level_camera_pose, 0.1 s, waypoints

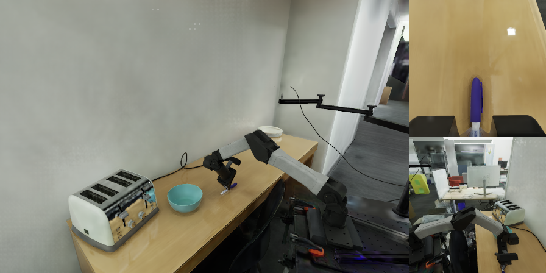R 129 659 965, 45 76 47, 71 1 -70, 8. Camera 673, 0 34 94, 100 0 0
R532665491545576547571501430008

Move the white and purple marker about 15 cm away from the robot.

R530660492540576551577503436000
